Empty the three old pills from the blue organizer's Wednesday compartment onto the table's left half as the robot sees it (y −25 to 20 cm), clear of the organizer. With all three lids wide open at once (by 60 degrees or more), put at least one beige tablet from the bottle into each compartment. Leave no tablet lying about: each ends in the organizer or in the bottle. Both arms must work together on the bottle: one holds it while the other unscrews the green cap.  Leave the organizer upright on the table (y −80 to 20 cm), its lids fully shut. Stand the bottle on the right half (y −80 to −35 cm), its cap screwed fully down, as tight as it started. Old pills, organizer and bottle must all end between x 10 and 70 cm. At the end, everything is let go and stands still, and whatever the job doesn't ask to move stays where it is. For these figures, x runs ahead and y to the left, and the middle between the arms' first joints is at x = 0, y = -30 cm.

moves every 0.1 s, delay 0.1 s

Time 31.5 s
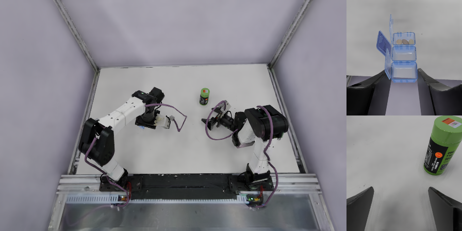C560 R544727389429510569570502572086 L455714370478597514480510403039

R524503521500519499500 L460495497505500537490
R521501518501516499500 L464495495503500532490
R518499517501514499500 L469493495503500529490
R516498516502512499500 L473492495503500527490
R515497515502511500500 L476492494502501526490
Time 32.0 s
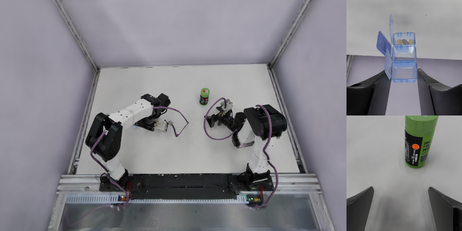C560 R550730393441513580580501559086 L450715371453586519478510403039

R514497515502511500500 L477493493502501526490
R512495515502510500500 L478492493501501523490
R509493513503508500500 L478493493502502528490
R507492512504505500500 L479494494503502533490
R504492510504504500500 L480493494502502530490
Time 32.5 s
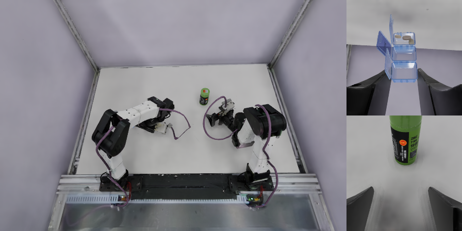C560 R553731395446514583584502554086 L448717371441578521477509403039

R503492510504503500500 L481489494501502524490
R503491510504503500500 L481483496502502518490
R503492508503502500500 L483481497501503515490
R502494505 L484482497500504514490
R501497502 L484483497499504514490
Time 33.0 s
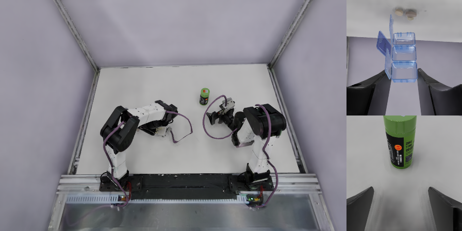C560 R553730397448512585585500552086 L448719370432571522477508403039

R501497501 L486485497499503512490
R501498501 L489487498500503510490
R501498501 L493490500501502506490
R500498501 L496493501501502504490
R500498500 L499496502
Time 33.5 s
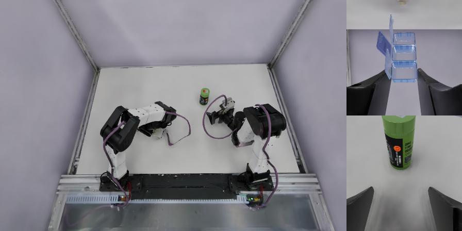C560 R553730397448512585585500552086 L444715369426563522474503404039

L501498502
hold
hold
hold
R501502499
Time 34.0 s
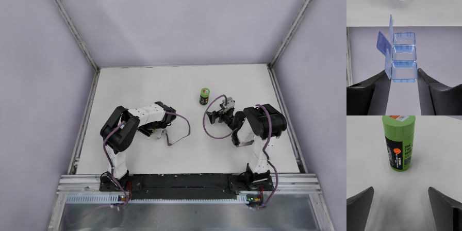C560 R553729397448511585585500552086 L444715369425562523473504404039

R501502499
R501502499
hold
hold
hold
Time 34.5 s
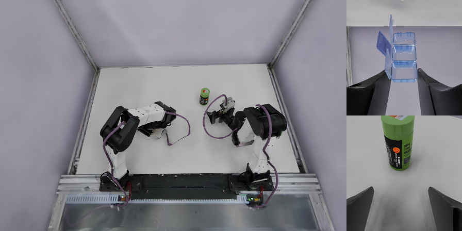C560 R554729397449512585586500552086 L444715369425562523473504404039

hold
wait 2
L505496500500499491490
L509491499500498483490
L515491499499497476490
L520493500499497473490
